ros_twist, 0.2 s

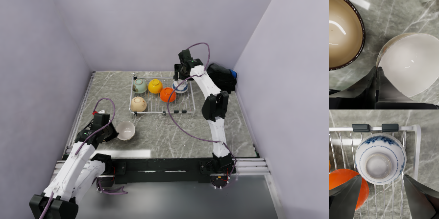R 541 -137 139, 58 1 -82, 2 -100 0, 71. L 172 269 89, 52 1 -85, 40 -89 23, 5. Camera -123 9 855, 51 -2 -86, -2 -100 2

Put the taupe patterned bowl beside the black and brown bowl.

right_twist: {linear: {x: 0.001, y: -0.001, z: 0.002}, angular: {x: 0.00, y: 0.00, z: 0.00}}
right_gripper: {position: 0.071}
left_twist: {linear: {x: 0.000, y: 0.000, z: 0.002}, angular: {x: -0.01, y: -0.03, z: 0.00}}
left_gripper: {position: 0.000}
